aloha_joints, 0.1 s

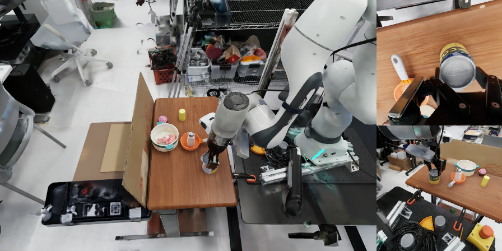R joints 14 10 -1 -149 -13 165 31, 460 115 65, 14 -2 -99, 9 100 -1, 65. Camera 527 554 824, 3 -63 -78, -100 -5 0
[0.245, 0.175, -0.011, -2.595, -0.228, 2.885, 0.539, 0.74]

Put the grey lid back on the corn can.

[0.250, 0.172, -0.012, -2.607, -0.238, 2.894, 0.552, 0.28]
